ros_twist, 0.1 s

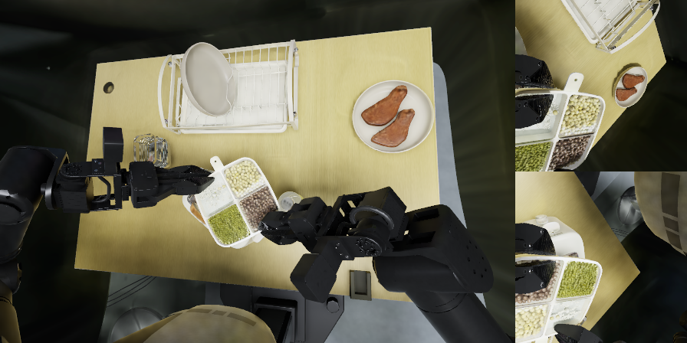R 246 -78 288, -14 77 -62, 74 50 45, 6. L 354 53 283, 16 -74 -66, -75 -52 40, 6. Camera 300 -199 852, 12 24 -97, 3 -97 -23

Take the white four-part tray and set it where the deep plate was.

right_twist: {linear: {x: 0.006, y: 0.000, z: -0.001}, angular: {x: 0.00, y: 0.00, z: 0.00}}
right_gripper: {position: 0.000}
left_twist: {linear: {x: 0.001, y: -0.003, z: 0.003}, angular: {x: 0.00, y: 0.00, z: 0.00}}
left_gripper: {position: 0.045}
